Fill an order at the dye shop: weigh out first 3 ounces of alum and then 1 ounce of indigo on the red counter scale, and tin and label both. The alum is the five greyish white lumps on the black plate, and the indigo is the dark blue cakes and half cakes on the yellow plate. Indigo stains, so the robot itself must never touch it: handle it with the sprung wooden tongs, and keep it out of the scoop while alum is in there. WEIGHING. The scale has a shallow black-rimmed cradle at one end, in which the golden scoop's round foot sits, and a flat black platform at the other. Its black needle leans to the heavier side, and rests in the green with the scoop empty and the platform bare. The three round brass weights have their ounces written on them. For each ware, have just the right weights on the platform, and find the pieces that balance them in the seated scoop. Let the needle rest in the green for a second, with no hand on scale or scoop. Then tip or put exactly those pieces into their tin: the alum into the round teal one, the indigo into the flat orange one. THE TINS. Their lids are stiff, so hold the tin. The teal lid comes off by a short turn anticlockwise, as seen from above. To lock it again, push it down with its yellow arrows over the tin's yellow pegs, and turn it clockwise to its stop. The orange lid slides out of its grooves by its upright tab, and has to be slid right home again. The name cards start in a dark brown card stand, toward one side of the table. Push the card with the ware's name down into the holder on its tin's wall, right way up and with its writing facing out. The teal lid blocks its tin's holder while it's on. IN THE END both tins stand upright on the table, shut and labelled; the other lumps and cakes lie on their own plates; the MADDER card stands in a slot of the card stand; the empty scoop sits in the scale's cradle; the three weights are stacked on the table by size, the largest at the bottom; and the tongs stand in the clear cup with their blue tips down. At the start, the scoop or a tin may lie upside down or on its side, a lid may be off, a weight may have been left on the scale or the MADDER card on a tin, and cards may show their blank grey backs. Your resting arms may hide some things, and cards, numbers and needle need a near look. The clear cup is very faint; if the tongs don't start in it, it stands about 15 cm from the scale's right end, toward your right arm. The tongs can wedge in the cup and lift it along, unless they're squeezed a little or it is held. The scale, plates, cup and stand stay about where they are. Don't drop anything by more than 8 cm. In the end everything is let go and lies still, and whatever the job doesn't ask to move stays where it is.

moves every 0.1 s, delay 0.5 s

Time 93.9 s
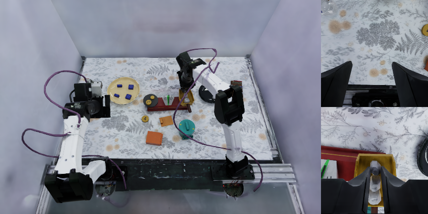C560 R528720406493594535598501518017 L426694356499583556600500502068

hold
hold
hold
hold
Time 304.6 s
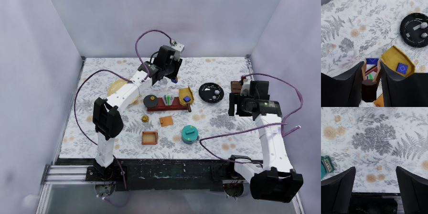C560 R585695358498583556600501501069 L519681406544559568584498446026

L495532501496498505500
L497521502498499503500
L498515503
L499515503
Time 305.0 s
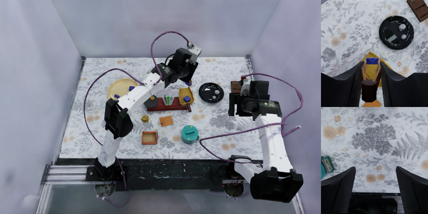C560 R585695358498583556600501501069 L532682402550559564580499440026

L499515503
L498512503
L499509503
L500506503
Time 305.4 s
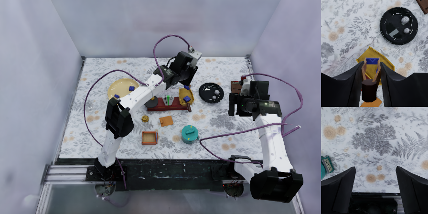C560 R585695358498583556600501501069 L531686401547562563580500440026

L500505502
L499504502
L499502501
hold
